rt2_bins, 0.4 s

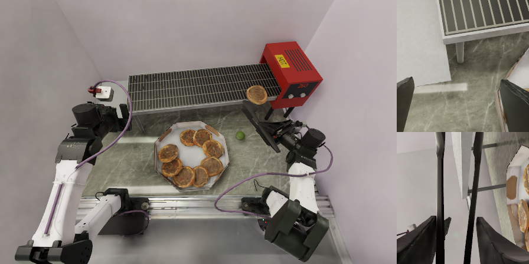R 275 -272 239, 83 53 -17, -18 -3 -98, 38. L 286 296 288, 90 -3 -43, -3 -100 0, 81. Camera -121 -3 856, 51 -1 -86, -1 -100 1

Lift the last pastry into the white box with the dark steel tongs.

0 129 127 128 127 127 127 138 128 128 128 128 128 128 13
